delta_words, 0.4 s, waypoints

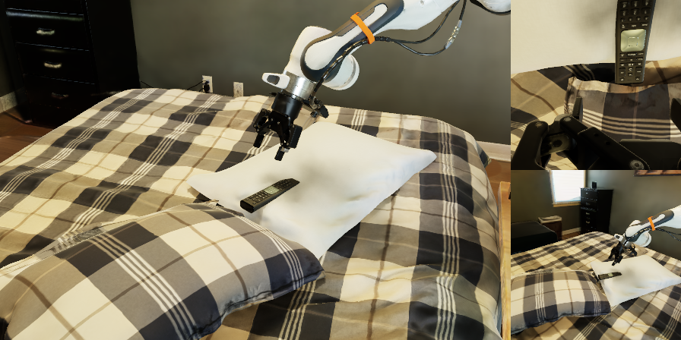R 27 612 1183, -39 88 -28, 61 2 -79, 88. Camera 831, 0 49 87, 100 0 0

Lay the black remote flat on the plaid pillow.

R right 5 down 34 near 8 ccw 5 tipright 2 close 1
